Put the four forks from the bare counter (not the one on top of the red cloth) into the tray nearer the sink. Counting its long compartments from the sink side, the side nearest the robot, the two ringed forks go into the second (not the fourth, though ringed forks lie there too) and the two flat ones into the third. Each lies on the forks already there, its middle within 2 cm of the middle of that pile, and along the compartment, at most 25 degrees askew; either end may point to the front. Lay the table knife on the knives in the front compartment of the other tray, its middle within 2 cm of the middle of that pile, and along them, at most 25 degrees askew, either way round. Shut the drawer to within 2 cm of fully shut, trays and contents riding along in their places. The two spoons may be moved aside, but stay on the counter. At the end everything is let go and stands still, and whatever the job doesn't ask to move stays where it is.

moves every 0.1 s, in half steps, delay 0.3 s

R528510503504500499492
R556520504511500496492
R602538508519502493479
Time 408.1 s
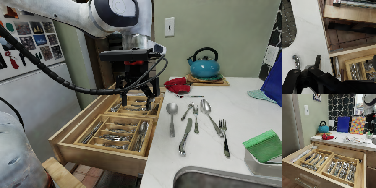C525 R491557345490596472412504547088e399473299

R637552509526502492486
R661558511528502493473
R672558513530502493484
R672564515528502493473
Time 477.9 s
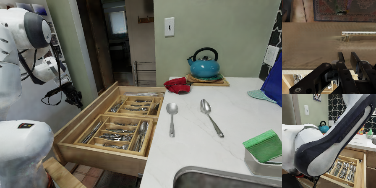C525 R390613454539591487528502596019e401490365

R503510531505496497500
R505510529505496497500
R506512525
R504514521
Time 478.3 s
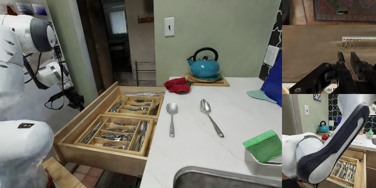C525 R390617454539591487528502596019e400493368

R501514514
R501510508
R499504504
hold
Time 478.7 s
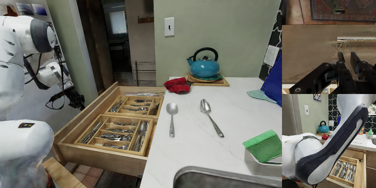C525 R391618457540591488527500596019e400494369

R500496500
R500496498
R501496496
R501498496
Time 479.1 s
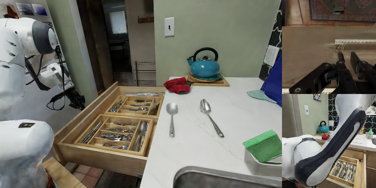C525 R391619458541591489527500596019e400495370

R501498496
R501498496
R501498496
R501498496
R518498491
R535498486498500498500
R550498481
R559496478499500496500
R563496475
R566494473498498498500
R581494466497496495500
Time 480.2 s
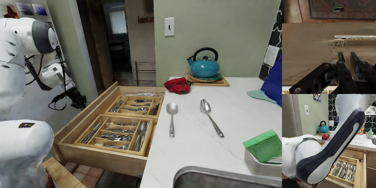C525 R396619457542590488528500596019e400494370

R609494457495496493500
R631496451494496491500
R646496447494498491500
R661496442492498490500
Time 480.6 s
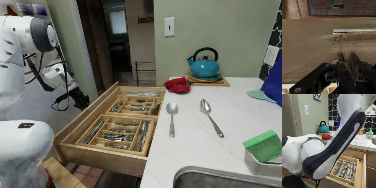C525 R402619456543589489528498596019e402493368

R667496441492498490500
R670496439494496491500
R665496441494496491500
R657496441494496491500
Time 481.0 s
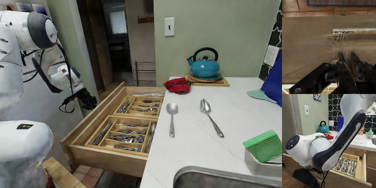C525 R420619450548587487529499596019e406490365

R649494442494494491500
R642494444493494493500
R636494445495494493500
R634496445495496495500
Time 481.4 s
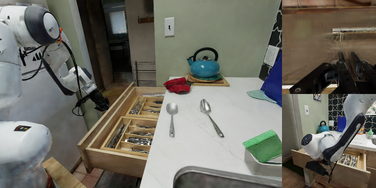C525 R444620444553583485530498596019e411488363

R634496445495496495500
R636496445493496495500
R638496444493496493500
R640496444493496493500
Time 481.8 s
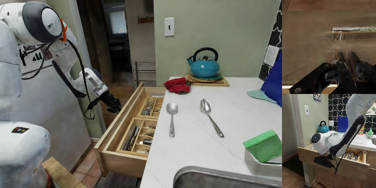C525 R465620438557580484529498596019e416487361

R642498444493496493500
R633500449491496494500
R622504453491496494500
R611506459493496495500
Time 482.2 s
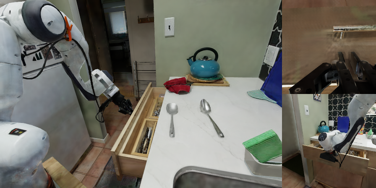C525 R484619432561577484529497596019e420487360

R603510468493496495500
R593512478494496497500
R588512485494496497500
R575512489494494499500
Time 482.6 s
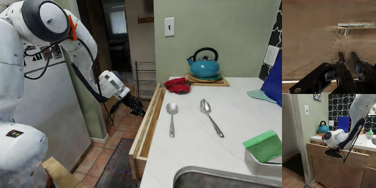C525 R502618424565574482529498596019e424488359

R566512494494494499500
R560512495496494499500
R558512494496494499500
R558512494496494499500
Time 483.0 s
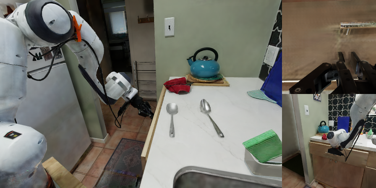C525 R512618421566572481529499596019e428489360

R560512493496496499500
R550512495496496499500
R539512497496496499500
R528512501496496501500
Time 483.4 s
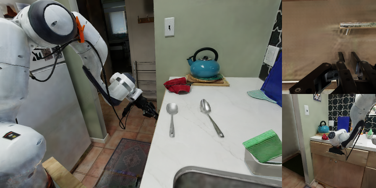C525 R518618420568571481529498596019e429490360

R520512504496496501500
R515510505495496503500
R513510504495496503500
R511510504
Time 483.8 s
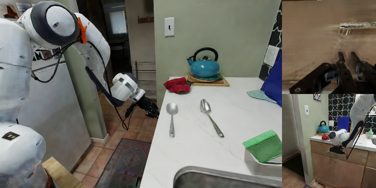C525 R521618419568570481529498596019e431491361

R508508501
R506504501
hold
hold
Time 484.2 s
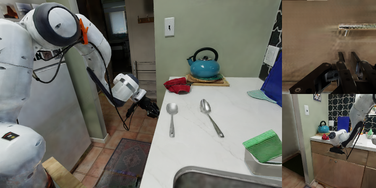C525 R523619419568571481527500596019e431492362

hold
hold
hold
R477490504
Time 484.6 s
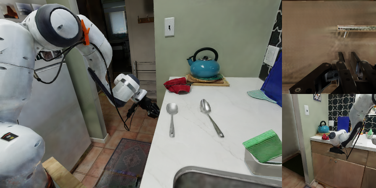C525 R523620420568571481527500596019e432493362

R455480510
R430466516500500500520
R411452518500500502520
R406442513500500502536
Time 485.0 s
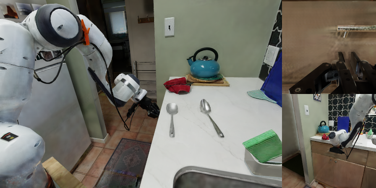C525 R522620421567571481527500596019e431492362

R404440503499500504527
R407442495499502504536
R410446490499502504527
R419452487497502504529
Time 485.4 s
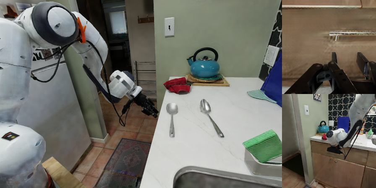C525 R513615427566573483526499596050e428490360

R428458485497500504519
R445470480498500502510
R460478476
R468486474
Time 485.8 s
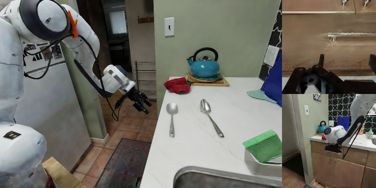C525 R504609429565574483527499596088e425486356

R472490475
R474490477
R474490477
R475490481
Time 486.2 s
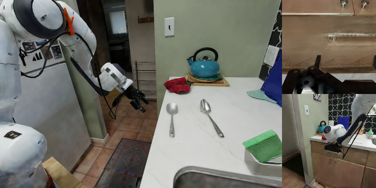C525 R503607429564575484526499596088e424485355

R482490487
R491494492
R501498496
R504502499
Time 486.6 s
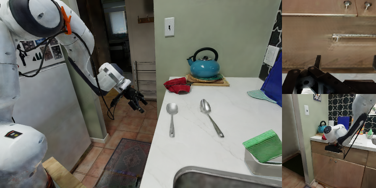C525 R499606427564574482526500596088e422484353

R506504501
R506504503
R503504505
R501504506
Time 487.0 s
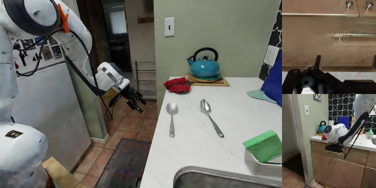C525 R499606426564574482527500596088e422483352

R501504506
R501504506
R503504505
R503504505
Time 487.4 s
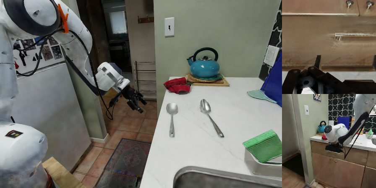C525 R499606426564574482527500596088e422483352

R503504505
R503504505
R503502505
R503500507
R503500507
R503500505
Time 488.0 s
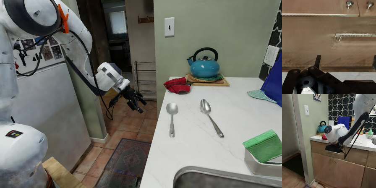C525 R499606426564574482527500596088e422483352

R501500504
hold
hold
hold
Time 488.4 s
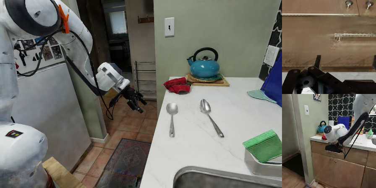C525 R499606426564574482527500596088e422483353

hold
hold
hold
hold
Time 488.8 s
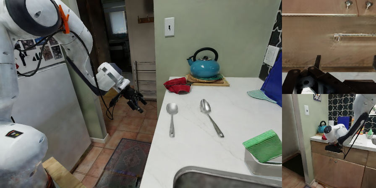C525 R499606426564574482527500596088e422483353

hold
hold
hold
hold
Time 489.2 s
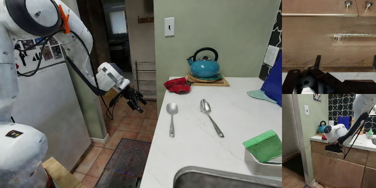C525 R499606426564574482527500596088e422483353

hold
hold
hold
hold
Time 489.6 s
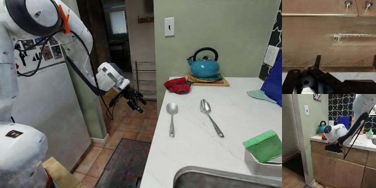C525 R499606426564574482527500596088e422483353

done
